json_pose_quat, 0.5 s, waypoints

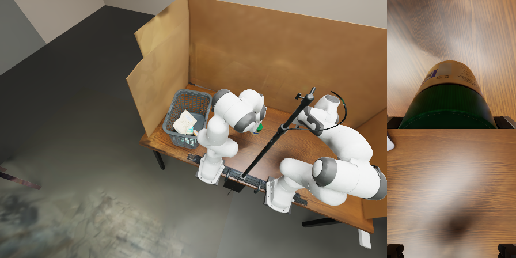R 331 -250 343, 0 -3 -100, 2 -100 3, 78. L 320 21 227, -11 -32 -94, 97 -25 -2, 68. Camera -515 193 1300, 50 20 -84, 37 -93 0
{"right": {"position": [0.331, -0.250, 0.343], "rotation": [0.013, 1.000, 0.010, -0.001], "gripper": 0.078}, "left": {"position": [0.320, 0.021, 0.227], "rotation": [0.096, 0.777, 0.606, -0.144], "gripper": 0.068}}

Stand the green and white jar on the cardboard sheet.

{"left": {"position": [0.295, -0.096, 0.129], "rotation": [0.085, 0.829, 0.531, -0.153], "gripper": 0.060}}
